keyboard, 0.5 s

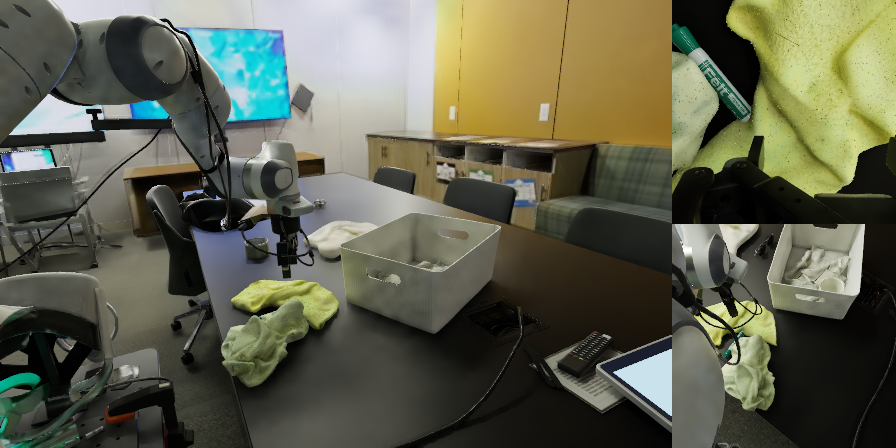R -142 417 942, 0 100 0, 7 0 100, 88. Camera 505, -1 29 96, 100 5 0

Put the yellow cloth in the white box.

> d1 f39 x1
